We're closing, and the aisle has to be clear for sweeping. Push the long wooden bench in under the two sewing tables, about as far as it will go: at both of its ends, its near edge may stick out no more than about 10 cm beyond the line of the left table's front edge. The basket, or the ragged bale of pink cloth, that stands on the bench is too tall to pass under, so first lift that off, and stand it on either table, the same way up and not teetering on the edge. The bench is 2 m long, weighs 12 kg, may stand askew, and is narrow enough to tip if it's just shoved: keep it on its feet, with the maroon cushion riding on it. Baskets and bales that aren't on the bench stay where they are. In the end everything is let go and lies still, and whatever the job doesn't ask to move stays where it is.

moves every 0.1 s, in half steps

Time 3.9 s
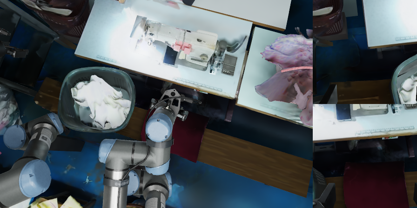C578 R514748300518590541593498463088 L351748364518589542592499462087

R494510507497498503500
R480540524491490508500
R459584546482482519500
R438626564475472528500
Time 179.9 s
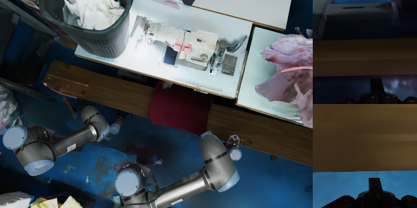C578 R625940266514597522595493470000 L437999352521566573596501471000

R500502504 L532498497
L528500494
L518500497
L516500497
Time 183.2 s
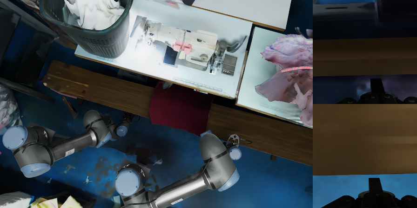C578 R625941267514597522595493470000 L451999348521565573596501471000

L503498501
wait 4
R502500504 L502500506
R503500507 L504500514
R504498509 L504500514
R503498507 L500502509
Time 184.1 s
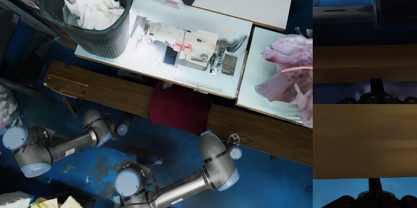C578 R625941268514597522595493470000 L452999350521565573596501471000

R501498506 L497500503
R502498506 L500500504
R503496507 L500498504
R503496507 L501498506
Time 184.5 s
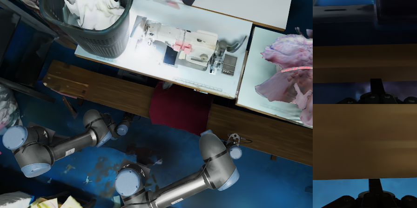C578 R625941268514597522595493470000 L452999350521565573596501471000

R504494509 L501496506
R504494509 L503496507
R505494511 L503494507
R506492513 L504494509
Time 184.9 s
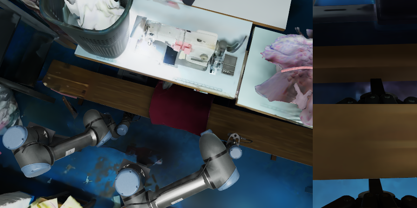C578 R625941268514597521595493470000 L452999350521566572596501471000

R506492513 L504494509
R506492513 L504494509
R506494515 L504494509
R506494515 L505492511
R506494515 L506492513
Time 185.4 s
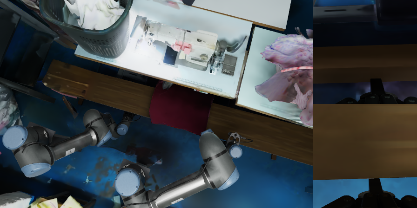C578 R625940269514597521595493470000 L452999351521566572596501471000

R506494513 L505492511
R506494513 L506494513
R506494515 L506494513
R506494515 L506494513
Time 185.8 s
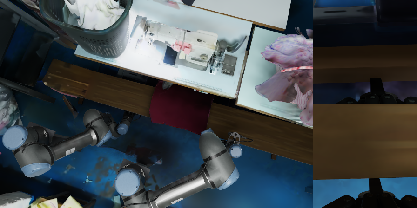C578 R626940269514597521595493470000 L452999351521566572596501471000

R500500500500500500500 L500500500
L500500500
R497500488 L494502492
R500500489 L493506483
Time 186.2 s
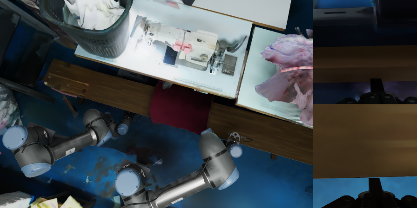C578 R625940269513597521595493470000 L452999351521565573596501471000

R500500491 L492506486
R502500495 L493506488
R502500495 L494504496
R502500495 L495504498
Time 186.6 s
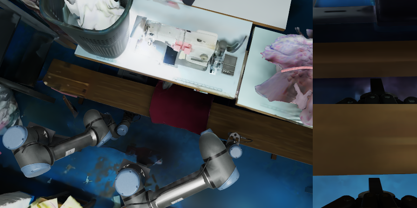C578 R625940269513597521595493470000 L452999350521565573596501471000

R503500497 L495504498
L497504497
hold
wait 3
L491500504509500496500
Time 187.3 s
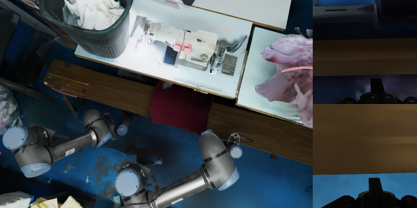C578 R625940268514597521595493470000 L451999350521565573596501471000

R498502501502500499500 L483498507521500493500
L478498510519500494500
L477500508508500499500
L475500508
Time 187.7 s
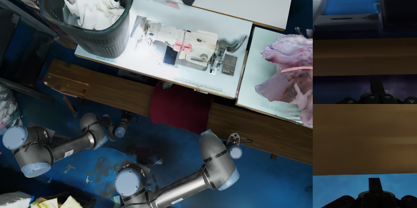C578 R625940269514596522595493470000 L447999351523558578596501471000

L480496513
L480496513
L481496512
L481496512
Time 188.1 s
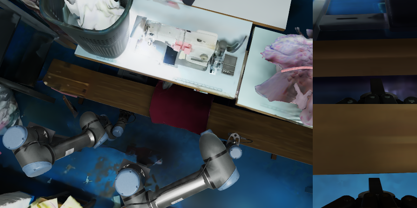C578 R625940268514597522595493470000 L443999352523558578596501471000

L481496512
R500502500 L480496513
L480498513
L480498513
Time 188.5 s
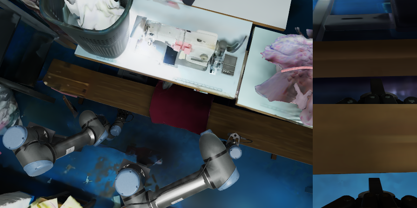C578 R625941268514597522595493470000 L439999354523558578596501471000

L480498513
L475500508
L476498510
L478498510
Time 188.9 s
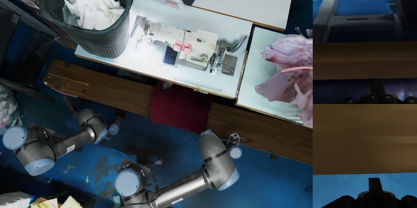C578 R625940268514596522595493470000 L435999356523558578596501471000

L479498511
R500502500 L480498513
L479498511
L485498506
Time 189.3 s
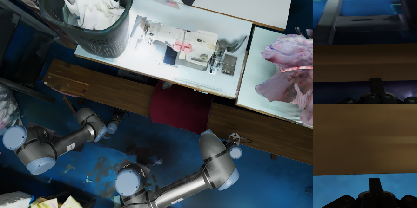C578 R625941268514596522595493470000 L431999358523558578596501472000

L485500505
L485500506
L486500508
L485500505
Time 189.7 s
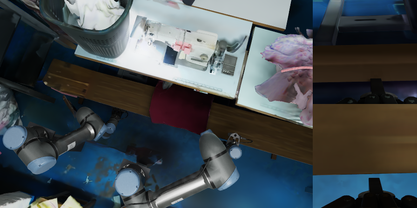C578 R625941268514596522595493470000 L429999359523558578596501471000

L485500505
L485500505
L492500506
L491500504
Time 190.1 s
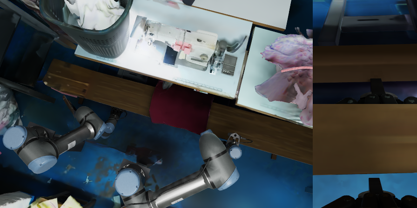C578 R625941268514596522595493470000 L427999359523558578596501471000

R501500502 L491500504
L489500505
L491500504
L490500502
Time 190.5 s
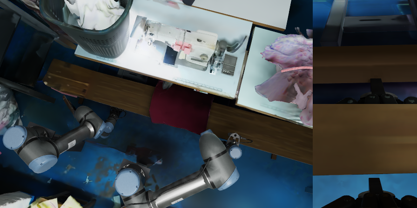C578 R625941268514596522595493470000 L425999360523558578596501472000

L492500501
L494500502
L496500502
L496500502
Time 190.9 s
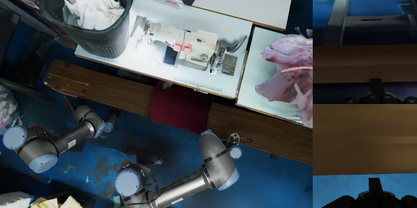C578 R625941268514596522595493470000 L424999360523558578596501472000

L494500502
L493500503
L492500501
L492500501
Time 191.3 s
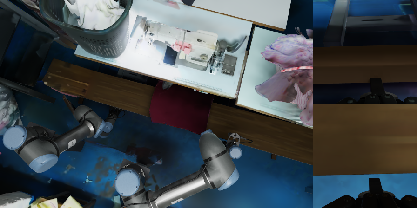C578 R625941268514596522595493470000 L423999361523558578596501472000

L494502501
L494502502
L494500502
L497498503
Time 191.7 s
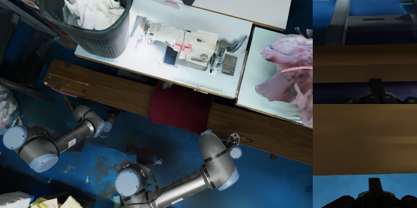C578 R625941268514596522595493470000 L422999361523558578596501472000

R500498500 L498496501
L502496504
L502496504
L502496506
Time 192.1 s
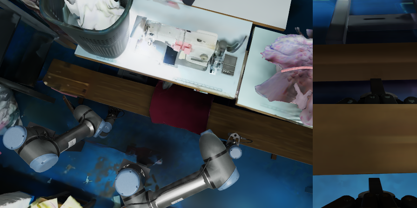C578 R625941268514597522595493470000 L422999360523558578596501472000

L502496504
L502496504
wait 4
R502500506
R502500510
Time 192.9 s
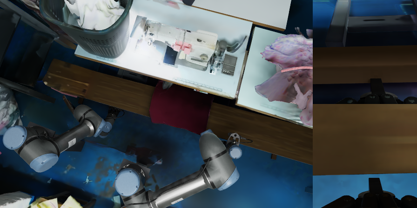C578 R626940269514596522595493470000 L422999361523558578596501471000

R503500512 L501500502
R501500508 L502500504
R502498506 L502500506
R502498506 L504498505
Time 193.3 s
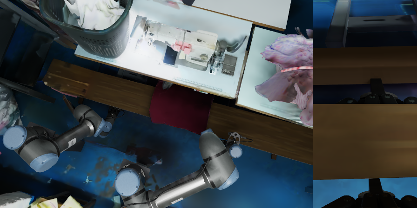C578 R626940270514597522595493470000 L422999361523558578596501471000

R503496507 L503498503
R504496509 L504496505
R504496509 L504496505
R505494511 L505494507
